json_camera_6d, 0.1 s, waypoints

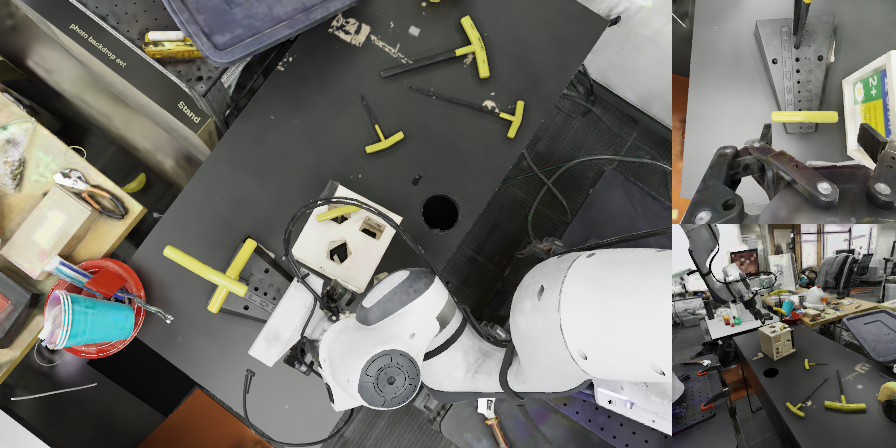R -48 154 960, -32 -5 95, 52 -84 13, 88. Camera 1111, 0 -14 -99
{"arm": {"position": [-0.048, 0.154, 0.960], "rotation": [-0.790, -0.539, -0.292, 0.524, -0.841, 0.134], "gripper": 0.088}}

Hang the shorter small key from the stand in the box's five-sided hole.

{"arm": {"position": [-0.050, 0.152, 0.965], "rotation": [-0.781, -0.554, -0.288, 0.536, -0.832, 0.144], "gripper": 0.088}}
